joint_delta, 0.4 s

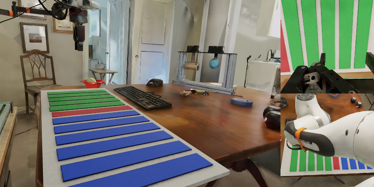R joints 29 -17 5 -147 3 131 32, 351 239 240, 0 3 -100, 0 100 3, 71. Camera 199 -654 249, 46 86 -22, 89 -46 5

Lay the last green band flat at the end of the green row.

R494494495503482486485501
